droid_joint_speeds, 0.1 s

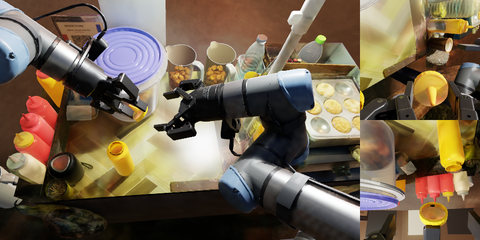R joints -50 -79 -137 -3 118 159, 371 6 296, 22 81 -54, -96 27 0, 88. L joints -78 -83 -109 -107 48 33, 381 63 292, -21 -72 -66, -10 -65 75, 45. Camera 75 3 766, 50 -8 -86, -7 -100 5

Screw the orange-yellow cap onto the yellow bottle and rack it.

[0.17, -0.55, -0.35, 1.11, 0.02, 0.11, 0.00, -0.34, 0.37, -0.23, 0.65, 0.85, -1.52, 0.94]
